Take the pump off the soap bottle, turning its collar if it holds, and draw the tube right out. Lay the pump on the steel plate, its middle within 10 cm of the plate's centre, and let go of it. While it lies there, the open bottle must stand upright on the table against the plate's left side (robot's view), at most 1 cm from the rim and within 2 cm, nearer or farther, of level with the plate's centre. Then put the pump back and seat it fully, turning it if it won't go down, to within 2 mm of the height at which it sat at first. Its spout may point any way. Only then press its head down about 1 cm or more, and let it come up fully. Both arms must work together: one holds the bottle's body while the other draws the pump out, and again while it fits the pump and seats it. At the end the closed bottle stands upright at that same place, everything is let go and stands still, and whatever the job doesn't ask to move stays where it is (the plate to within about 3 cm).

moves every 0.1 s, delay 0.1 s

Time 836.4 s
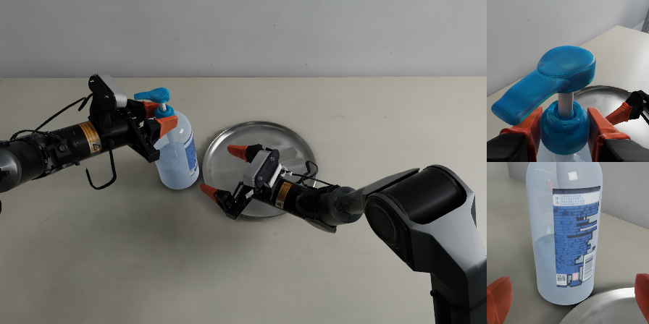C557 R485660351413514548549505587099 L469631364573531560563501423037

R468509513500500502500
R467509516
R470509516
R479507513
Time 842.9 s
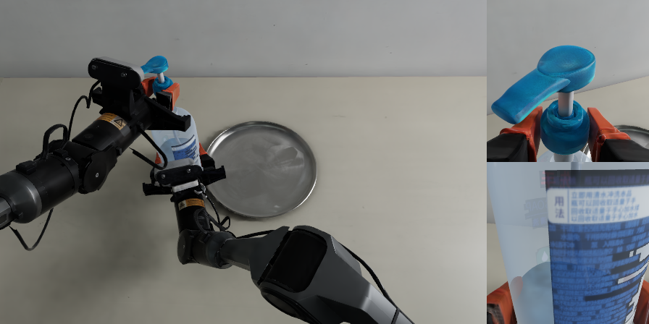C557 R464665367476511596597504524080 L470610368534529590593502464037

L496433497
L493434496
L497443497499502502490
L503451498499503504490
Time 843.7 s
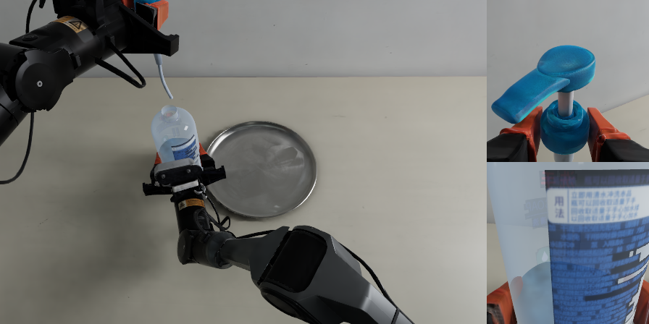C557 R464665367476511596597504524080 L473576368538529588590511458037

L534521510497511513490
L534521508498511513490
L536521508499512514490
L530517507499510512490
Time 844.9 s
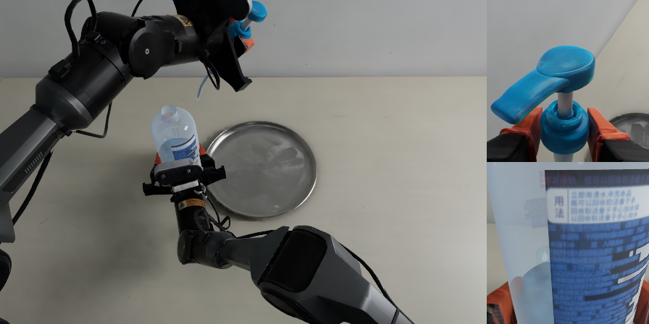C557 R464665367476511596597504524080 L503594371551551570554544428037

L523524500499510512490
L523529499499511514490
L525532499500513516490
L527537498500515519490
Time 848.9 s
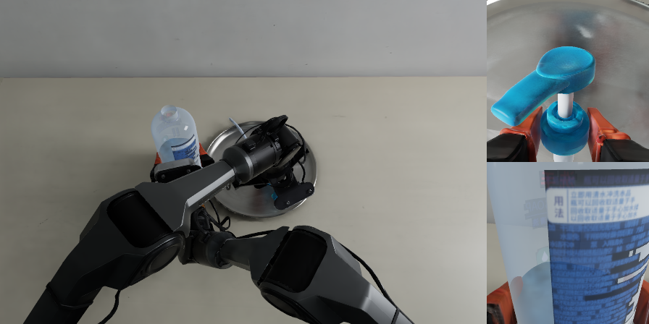C557 R464665367476511596597504524080 L513676356500595531410513459037

L499505498
L499505499
L499504499
L499503499
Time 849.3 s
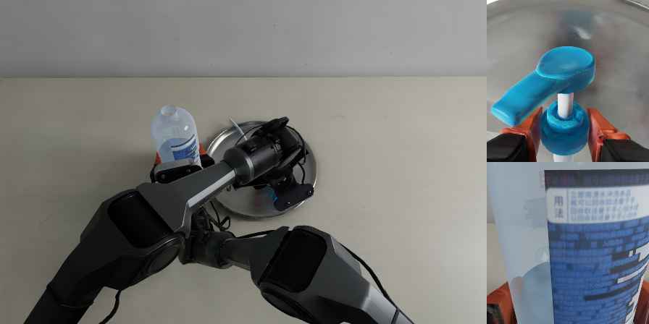C557 R464665367476511596597504524080 L513677356499595531410512459037

hold
hold
hold
hold
R500500500500500499520 L500499499499500500540
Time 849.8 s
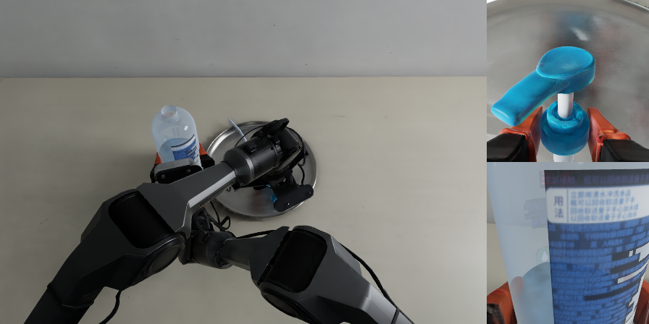C557 R464665367476511596597504524080 L513677356499595531410512459037

R500500500500500499520 L500497499499500500540
R500501500500500499517 L500493498499500500538
R500504500 L500488497500501500518
R499506500 L501483496
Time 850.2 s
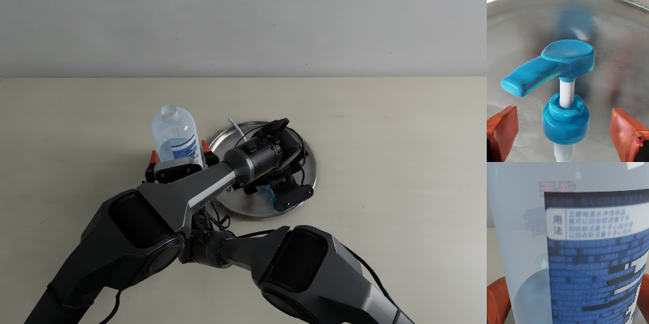C557 R465663367476509597597504523098 L512677356499595531410512459078

R499506499 L501480495
R499506499 L501480495
R499506500 L500483495
R500505500 L500485495
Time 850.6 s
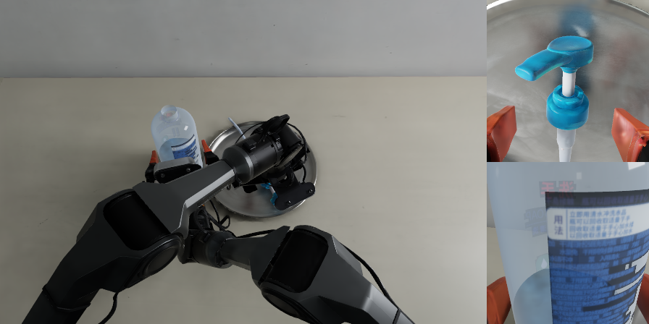C557 R465664367476509597597504523098 L513673355499595531410512459080

R500505500 L500486495
R500504499 L500485495
R500503499 L500485495
R500502500 L500488496
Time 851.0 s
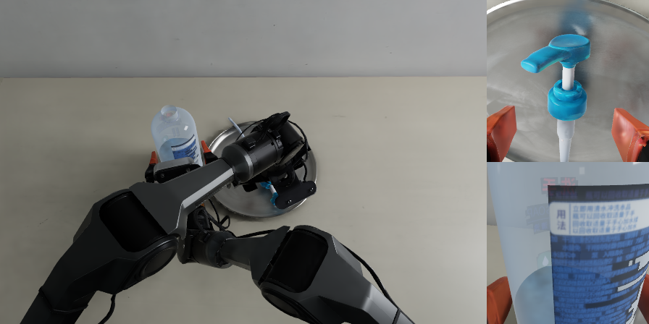C557 R464664367476510597597504524098 L513670354499595531410512459080

R500502500 L500491497
L500493498
L501494498
L501494498
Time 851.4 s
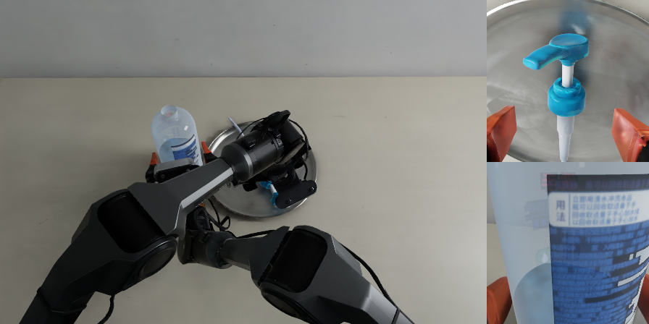C557 R464665367476511596597504524098 L513669354499595531410512459080

L500494498
L501494499
L501496499
L501498499
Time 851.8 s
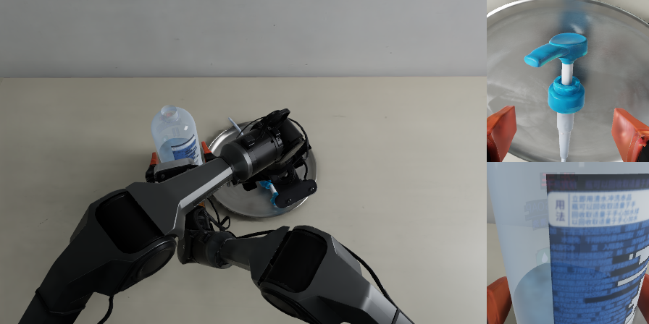C557 R464665367476511596597504524098 L512668353499595531409512459080

hold
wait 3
L500504502502499500493
L500510504503499500493
L500515505504500499486
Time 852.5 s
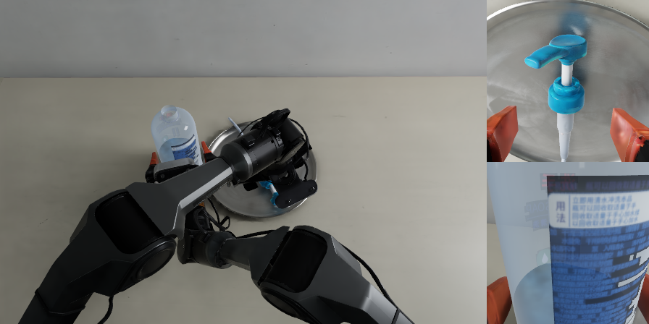C557 R464665367476511597597504524098 L513668353499595531409512459074

L500517506505499499490
L499516506505499500495
L500513506505499500489
L500512505504500500489
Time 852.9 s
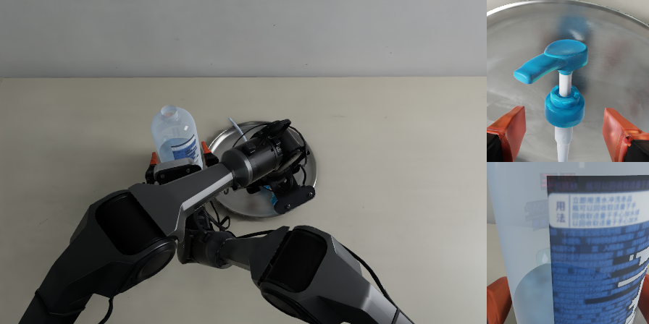C557 R464665367476511597597504524098 L513672354499594534410514460062

L499512505504500500494
L499513504503500500500
L499513504503499500500
L499510503
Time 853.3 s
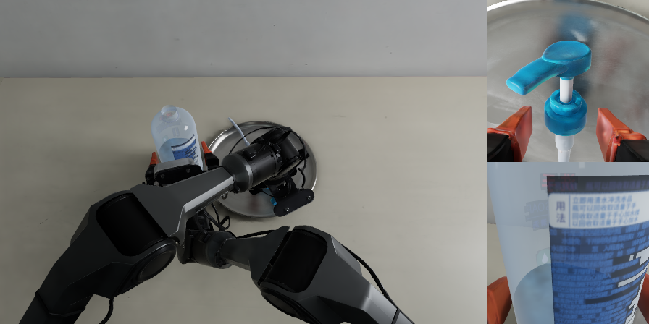C557 R464665367476511597597504524098 L513675355500593537410516460054

L499508502
L498508502
L498507501
L498507501
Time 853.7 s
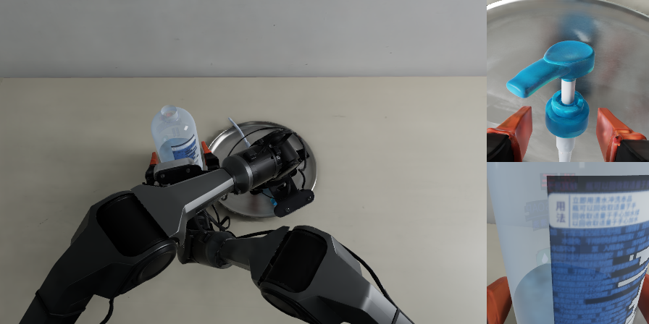C557 R464665367476511597597504524098 L513675355500592538410517460054

L498508501
L499506501
L499505501
L499504500
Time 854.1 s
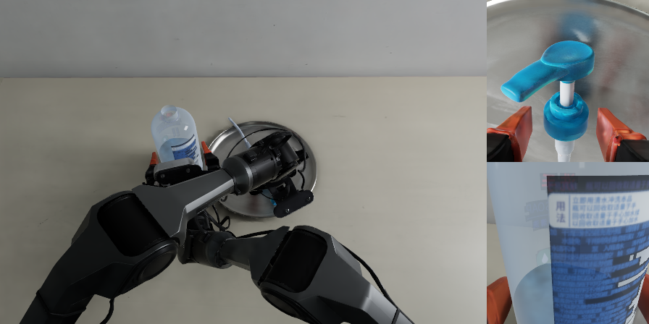C557 R464665367476511597597504524098 L513676355500592539410517460054

hold
hold
hold
hold
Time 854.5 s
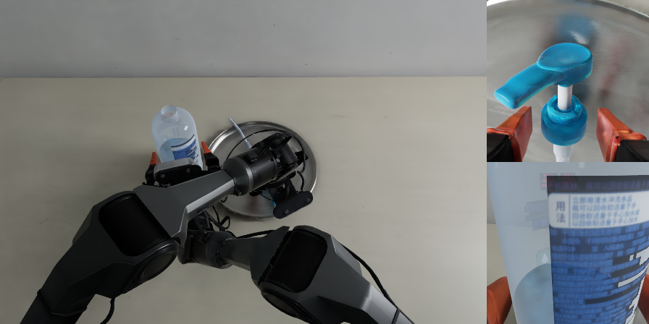C557 R464665367476511597597504524098 L512677355500592539410516460054

R501500500500500501491 L500501501500500500490
R500500500500500501491 L500502501500500500490
R500500500500500500460 L500502501500500500460
R500500500500500500460 L501500501501500500460
R500500500500500500460 L500500501500500500465
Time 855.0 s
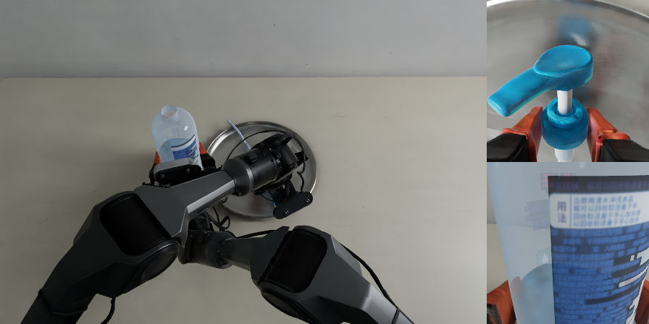C557 R464665367476511596597504524082 L512678355500592539410516460036

R500500500500500501460 L500499501500500500465
R500500500500500500460 L500499501500500500465
R501500500500500500460 L501500500
L502492500500499498490
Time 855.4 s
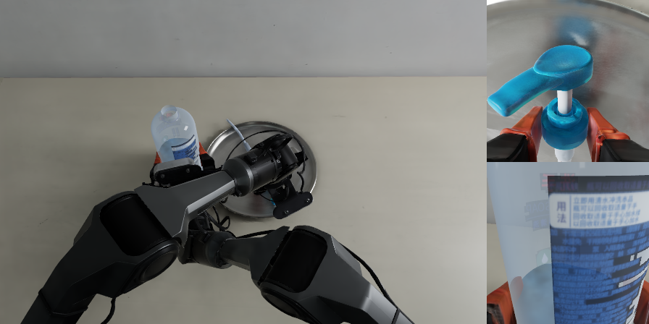C557 R464665367476511596597504524080 L512678355499592539410516460036

L504485501500498497490
L508473502500495493490
L512462503500492489490
L515454503499489485490
L516450504499486482490
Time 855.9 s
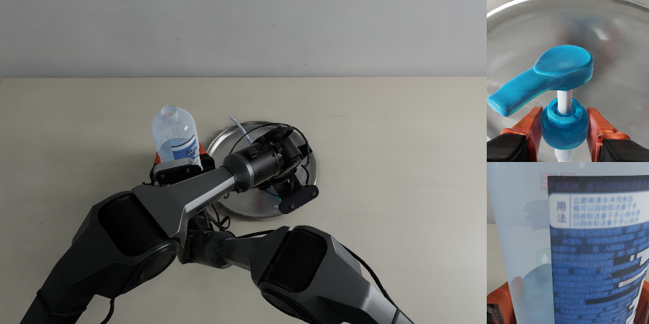C557 R464665367476511596597504524080 L517670356505592539414524455036

L511460504500489486490
L509461504499488486490
L510458506499487484490
L507465504499489486490
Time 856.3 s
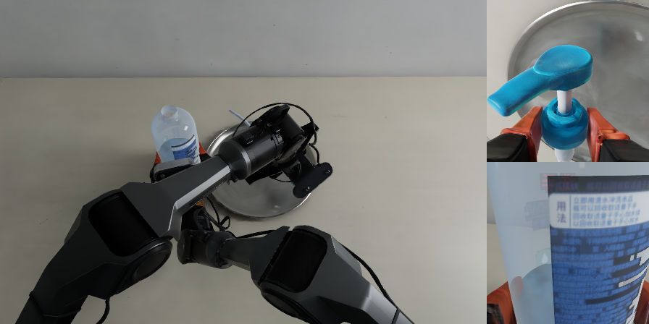C557 R464665367476511596597504524080 L521660357513591540425535445036

L507460505499488485490
L507456506499487483490
L505463505499489486490
L503459506500488485490
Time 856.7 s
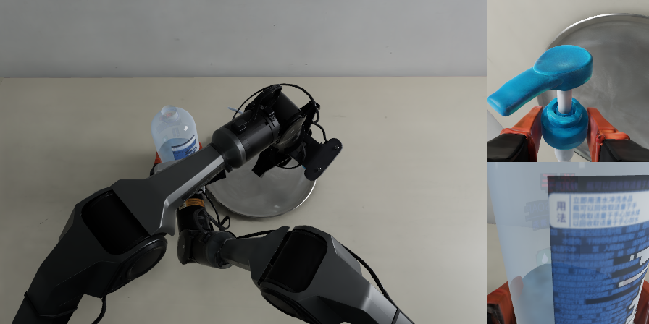C557 R464665367476510596597504524080 L525650359522588541438545436036

L502455507500486483490
L501463505499489486490
L499459506499488484490
L498455506499487483490
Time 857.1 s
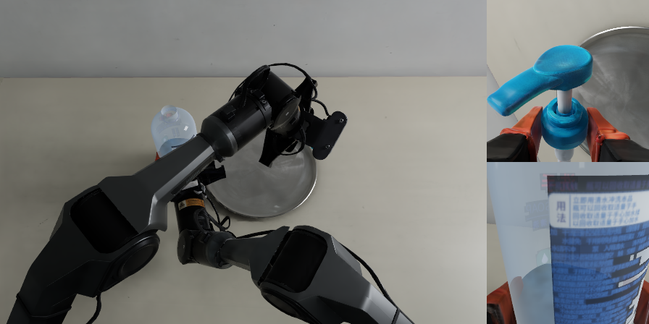C557 R464665367476510596597504524080 L526641361528585544451552430036

L498463505499490486490
L496459506500489484490
L493455506500487482490
L490450507500484479490
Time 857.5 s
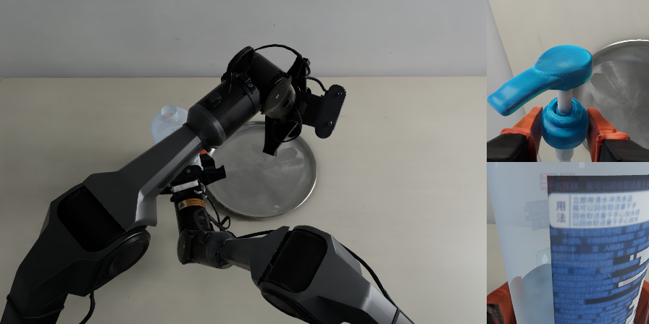C557 R464665367476510596597504524080 L526630363535581547470557424036

L489447509500483478490
L486448508500484477490
L483450508500484477490
L480451507500484477490
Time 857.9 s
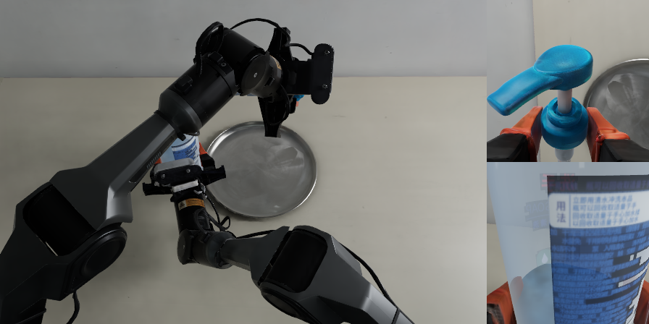C557 R464665367476510596597504524080 L523618365541574553493560420036

L478451507500483477490
L475453505500483477490
L472455504501483477490
L469457503501484477490
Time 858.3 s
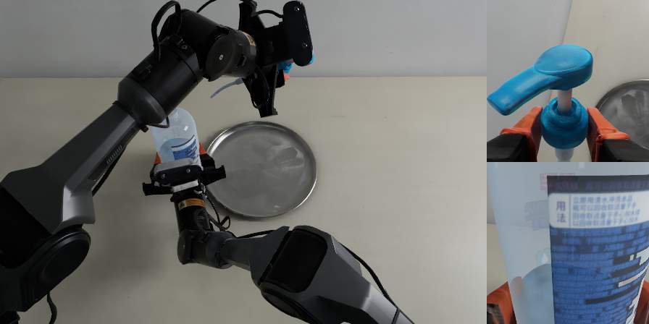C557 R464665367476510596597504524080 L515604368546564561524557422036

L467458503501484477490
L465459502501484477490
L464461501501484477490
L475470500501489483490
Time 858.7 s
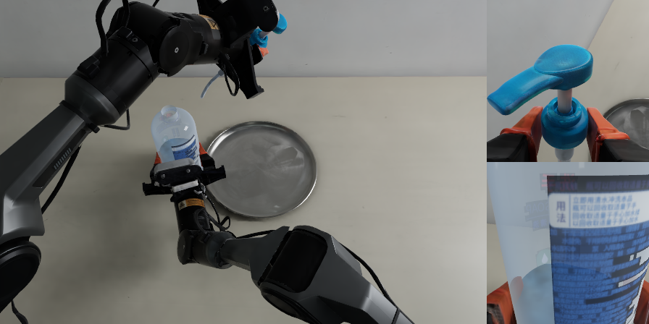C557 R464665367476510596597504524080 L505593370547554570549549428036

L473473499501489483490
L469473497501488482490
L474478497501490484490
L470475497502489483490
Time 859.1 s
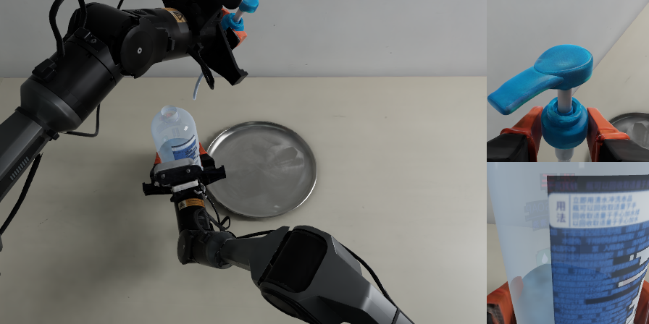C557 R464665367476510596597504524080 L496587370546548575565540435036

L466475495502488482490
L471479496501490485490
L468478495502489484490
L465479493502488483490
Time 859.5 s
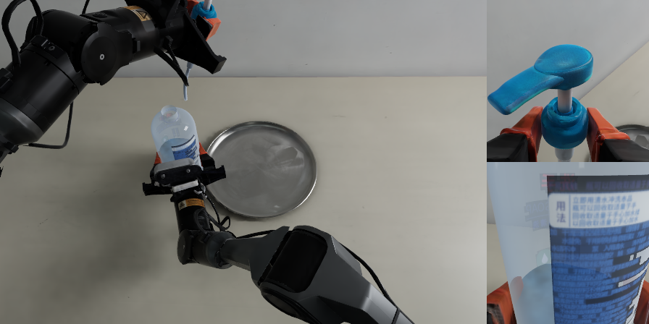C557 R464665367476510596597504524080 L489583369543543579575531442036

L470482494502490484490
L470483494502490485490
L473484494502491487490
L474486493502492487490
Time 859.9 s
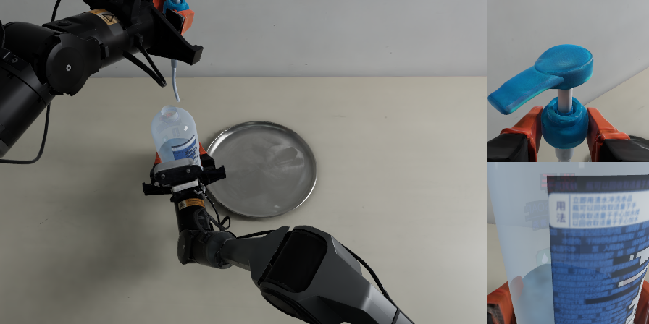C557 R464665367476510596597504524080 L479580368540537584585520451036

L477486494502493489490
L480487495502494491490
L484488495502495492490
L486489495502496493490
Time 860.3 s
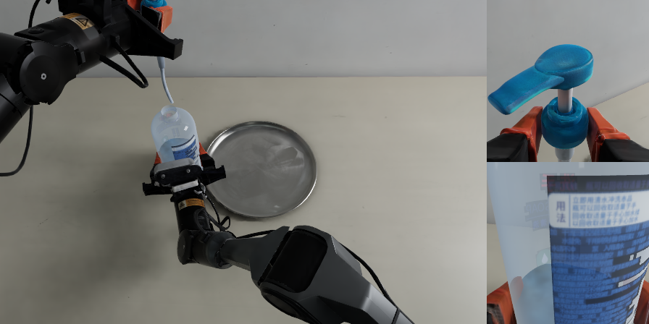C557 R464665367476510596597504524080 L473578367536534587590512458036

L488490496502496493490
L488490496502496493490
L489490496502496493490
L488490496502496494490
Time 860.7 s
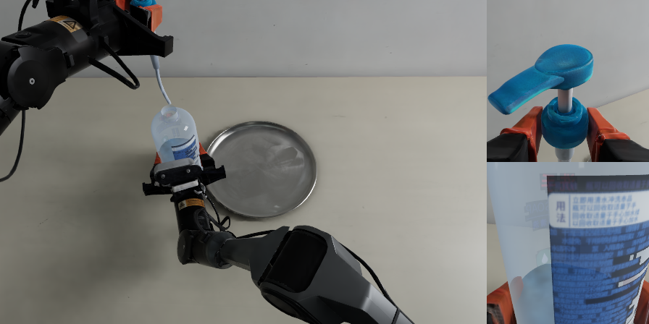C557 R464665367476510596597504524080 L470577366535533588592507461036

L491490497503497496490
L494491498503498497490
L496491498503499498490
L496492498503499499490
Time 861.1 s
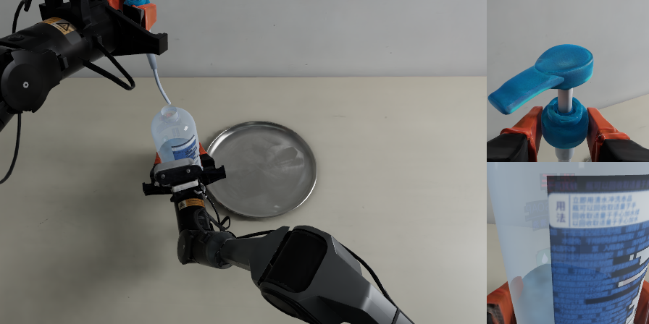C557 R464665367476510596597504524080 L468577366534532588593503463036

L496492498
L496492499
L497492499
L498495499
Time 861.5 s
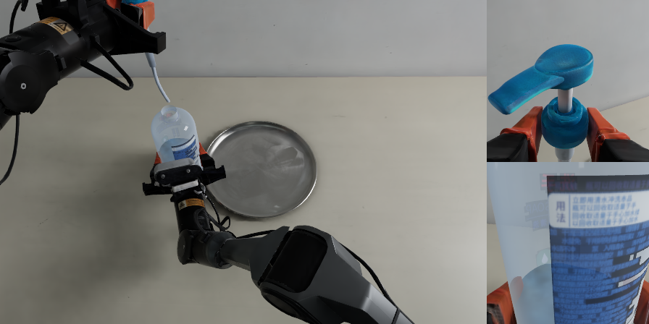C557 R464665367476510596597504524080 L467575366534530589593504464036

L499498500
hold
hold
hold
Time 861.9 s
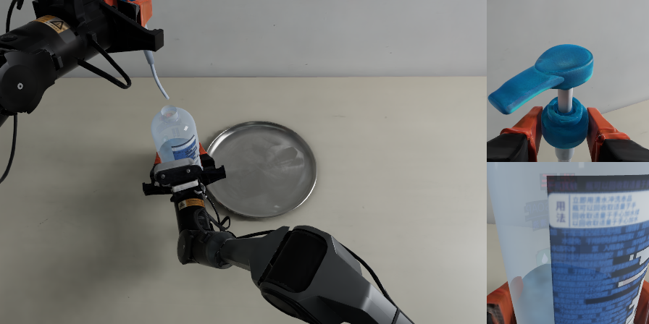C557 R464665367476510596597504524080 L467575366533529590593504464036

hold
L500504500
L500508500498500500490
L500514501
L501518501498500501490
L502525502
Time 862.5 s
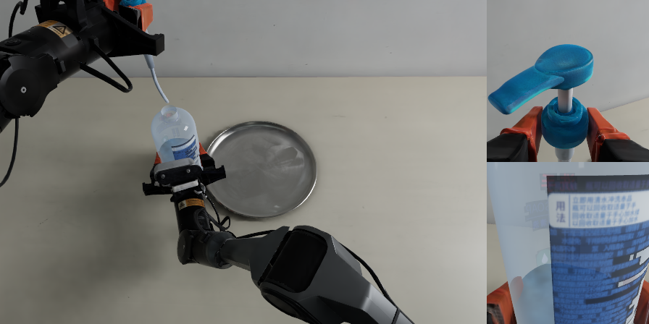C557 R464665367476510596597504524080 L467577366533531589593503464036

L504530503
L505537503
L506541503
L507531502
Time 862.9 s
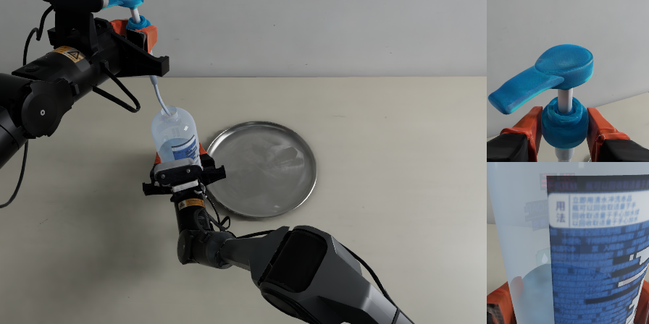C557 R464665367476510596597504524080 L466587366532531589594504465036

L507533502
L507538503
L506540503
L506545502
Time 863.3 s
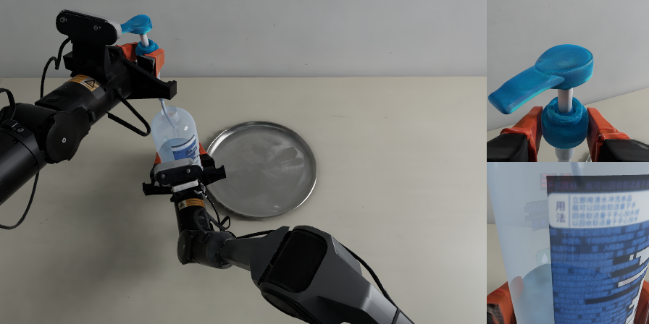C557 R464665367476510596597504524080 L467600366532531590594503465036

L505545501
L505542501
L504543501499500501490
L503547501498499501490
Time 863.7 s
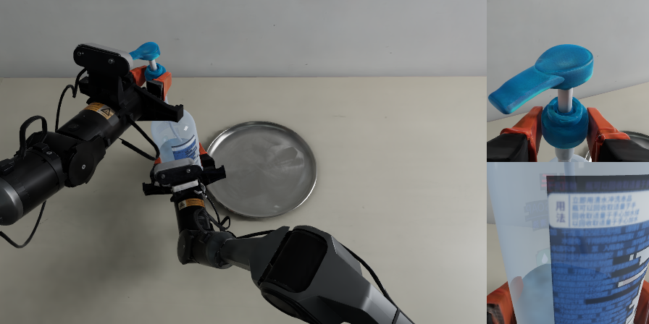C557 R464665367476511596597504524080 L468610366532529590594503465036

L502537501498498501490
L502530501
L501526501499497501490
L501522501
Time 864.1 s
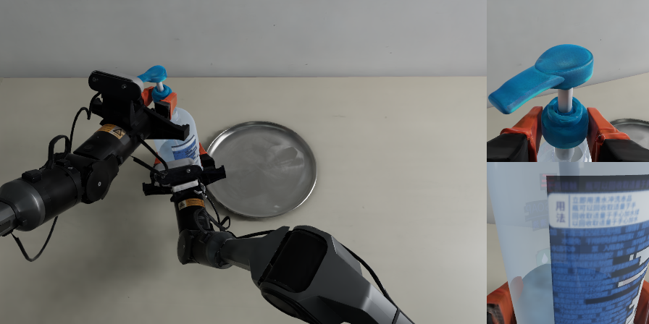C557 R464665367476511596597504524080 L469620366531530590594503467036

L500522500
L500521500
L501517500
L501516500
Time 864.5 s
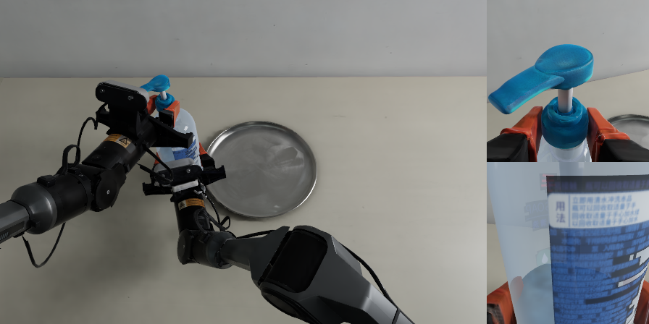C557 R464665367476511596597504524080 L469625366530530591595504468036

L501516500
L500516500
L500516500
L500518500
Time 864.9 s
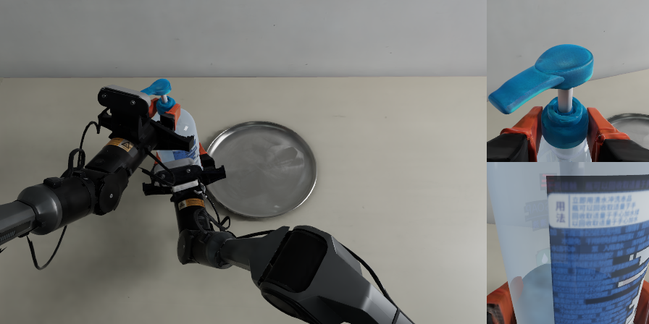C557 R464665367476511596597504524080 L469627366529529591595504468036

L500518500
L500518499497499501490
L499518499496499501490
L499517499495499502490
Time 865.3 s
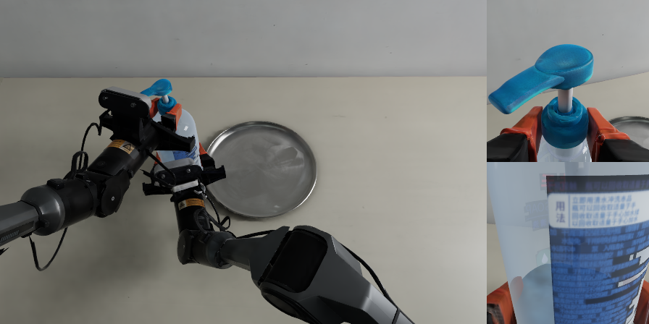C557 R464665367476511596597504524080 L470627366530527591595504468036

L498516500495499502490
L499513500496499501490
L499508500
L499504500
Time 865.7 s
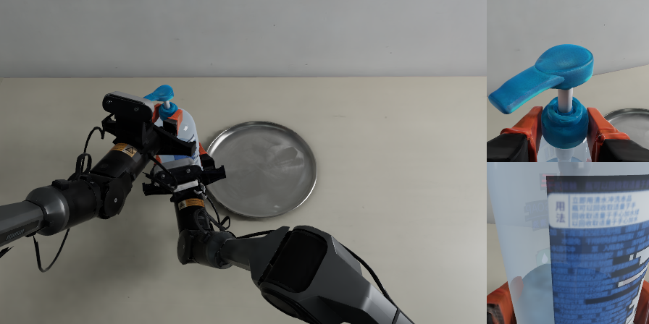C557 R464665367476511596597504524080 L469631366529530591595504468036

L499503500
L499503500
L499503500
L499502500
L499502500
L499502500
L499502500
L499502500
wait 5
R499500500500493500490 L500501500500505500490
R499500500500486500490 L500502500500509500490
R498500499500480500490 L500502500500513500490
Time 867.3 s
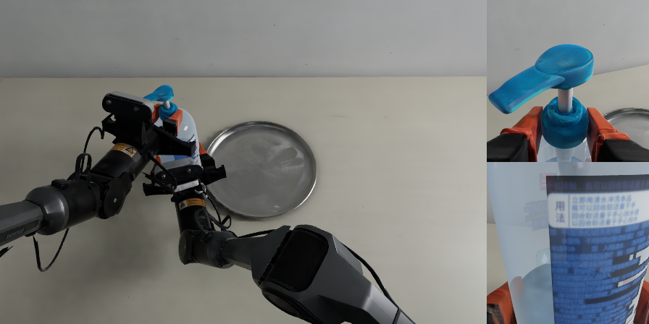C557 R464665367471511595596504529080 L470631366532530590594504465036

R497500498500478500490 L500501500500514500490
R497500498499478500490 L501501499499514500490
R497500498499478500490 L501502500499514500490
R497500498499478500490 L502502500499515500490
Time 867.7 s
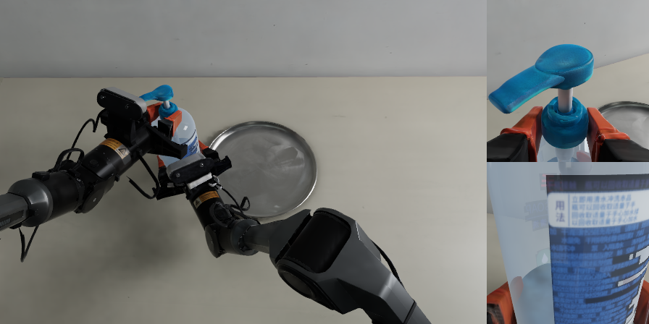C557 R464665366452510587588504548080 L469631366544530585588504453036

R498500497499478500490 L502501499500515501490
R497500496499478500490 L502501499500515501490
R497500496499478500490 L502501499500515501490
R498500496498484500490 L502499499499511500490
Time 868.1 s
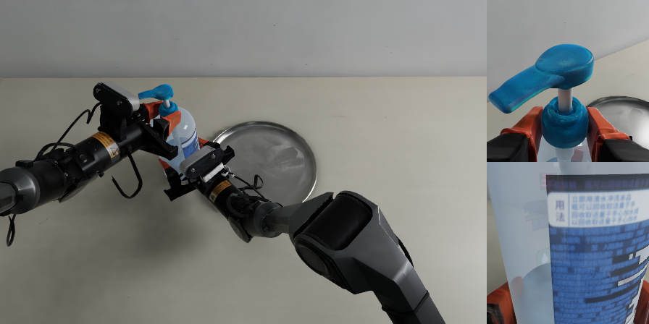C557 R464665366433510574574504567080 L469631366557530577580503440036

R498500495498491500490 L502497498499506500490
R498500496499496500490 L501495498
R499500498 L501492499
R499500498 L501490499
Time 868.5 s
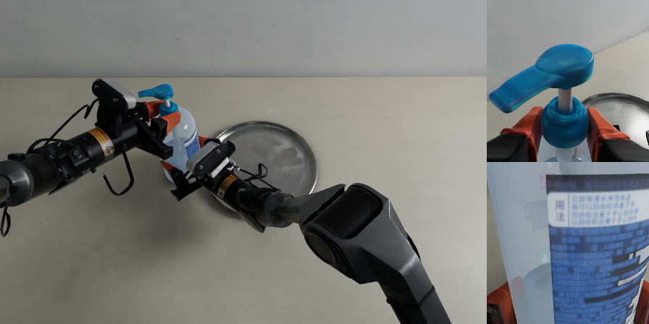C557 R464665366427511567568504573080 L470631366562531573576502435036

R499500498 L501491499
R499500498 L501491499
L501491499
L501491499
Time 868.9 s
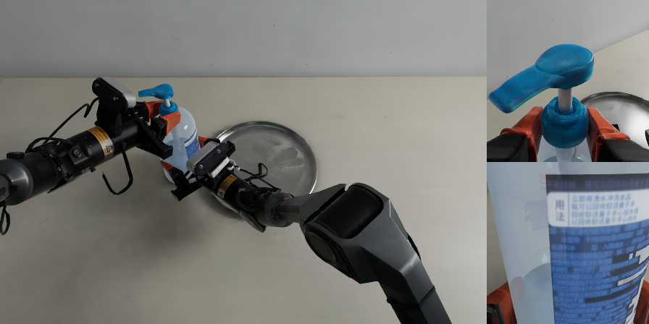C557 R464665366426511566567504574080 L469631366562532572576502435036

L501491499
L501491499
L501491500
L501492500
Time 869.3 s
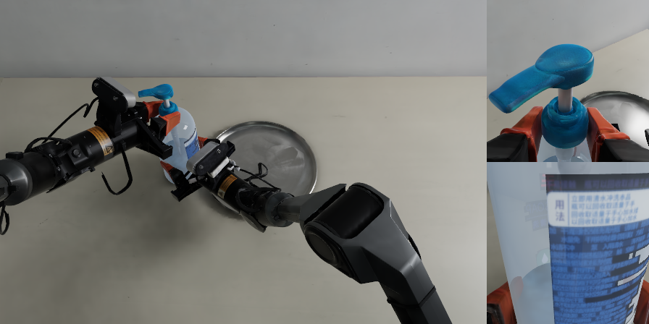C557 R464665365426511566567505574080 L469631366561533572576502435036

L501492500
L501493500
L502493500
L502493500
